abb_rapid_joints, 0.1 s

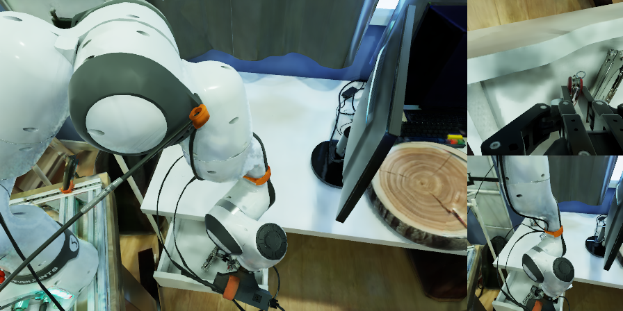R joints -3 46 -5 -131 51 158 -111, 387 -68 -80, -15 25 -96, -79 55 27, 15. Camera 303 -320 764, 20 59 -78, 95 -33 0
MoveAbsJ [-3.5,45.5,-4.9,-130.9,51.1,158.1,-111.4], vmax, fine, tool0;
g_MoveTo 15.0;

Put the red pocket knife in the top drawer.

MoveAbsJ [-3.8,45.9,-4.4,-129.8,51.3,157.8,-111.5], vmax, fine, tool0;
g_MoveTo 0.0;
